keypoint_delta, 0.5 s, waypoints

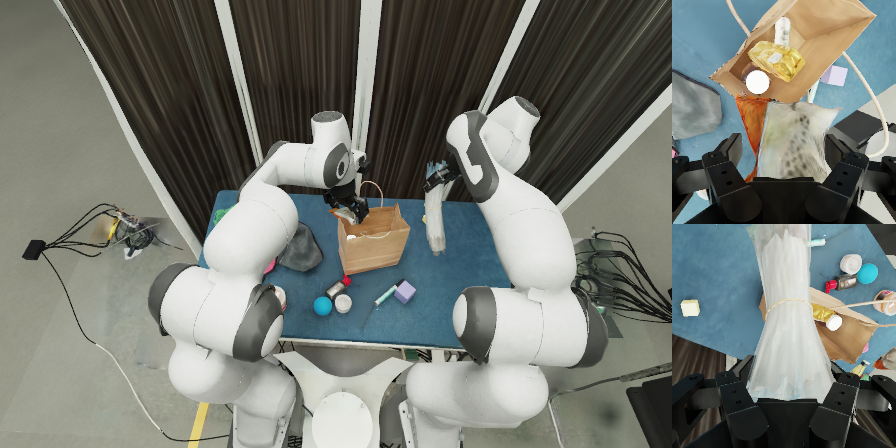R 293 830 657, -39 92 6, -79 -30 -54, 54. L 43 886 586, 18 97 -18, 80 -25 -55, 71. Camera 1229, 1 85 53, 100 -1 0

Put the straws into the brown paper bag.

R500500500469487479531511521 L540512531460517535503486452
